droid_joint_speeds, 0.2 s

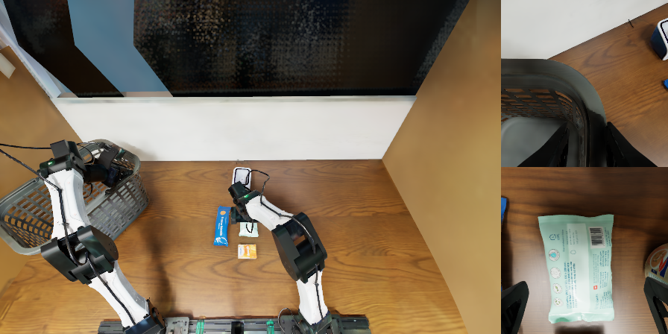R joints 31 116 82 -42 9 30, 380 -52 66, 29 -3 -96, 1 -100 3, 97. L joints 30 118 125 -70 40 53, 458 398 295, 63 -37 -68, -52 -85 -3, 29. Camera -49 -47 916, 64 -1 -77, -2 -100 0

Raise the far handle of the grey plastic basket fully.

[-0.01, -0.01, -0.01, 0.04, -0.01, 0.00, 0.00, 0.00, -0.02, -0.04, 0.04, 0.00, -0.03, 0.71]
